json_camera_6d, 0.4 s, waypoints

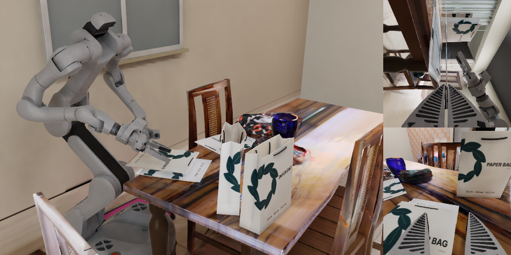R -109 122 1797, 88 45 13, -4 34 -94, 90. L -236 101 2065, 18 33 -93, 0 -94 -34, 2. Camera 845, 0 -94 -34
{"right": {"position": [-0.109, 0.122, 1.797], "rotation": [0.468, -0.824, -0.320, -0.041, 0.341, -0.939], "gripper": 0.090}, "left": {"position": [-0.236, 0.101, 2.065], "rotation": [0.984, -0.064, 0.168, -0.003, -0.940, -0.341], "gripper": 0.002}}

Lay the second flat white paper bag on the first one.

{"right": {"position": [-0.109, 0.121, 1.797], "rotation": [0.468, -0.824, -0.320, -0.041, 0.341, -0.939], "gripper": 0.090}, "left": {"position": [-0.143, 0.072, 2.146], "rotation": [0.792, -0.209, 0.574, 0.001, -0.939, -0.344], "gripper": 0.000}}
